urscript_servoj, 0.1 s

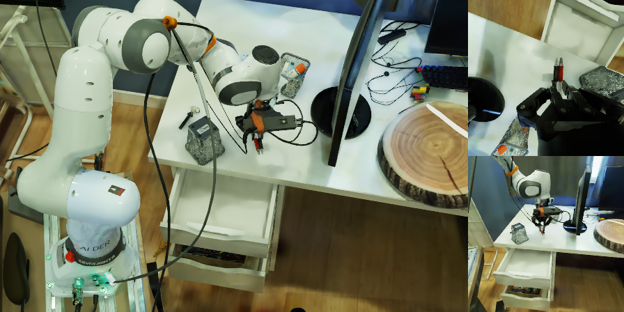R joints 64 36 -29 -121 36 148 -76, 466 315 82, -3 2 -100, -100 7 3, 22. Camera 183 -659 1476, 12 55 -83, 98 -21 0
servoj([1.1237, 0.6242, -0.5033, -2.1035, 0.6217, 2.5776, -1.3215])
rq_move(190)

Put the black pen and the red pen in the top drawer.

servoj([1.1243, 0.6190, -0.5058, -2.1136, 0.6240, 2.5822, -1.3134])
rq_move(254)
